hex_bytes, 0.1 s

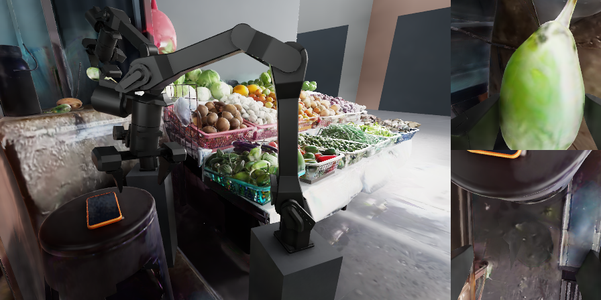R -194 228 445, -21 98 3, 74 14 66, 86. L -520 -27 934, -58 72 38, 61 69 -39, 51. Camera 343, 0 32 95, 100 1 0

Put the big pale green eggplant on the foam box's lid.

80080080080080080000079283A9047448358767A1
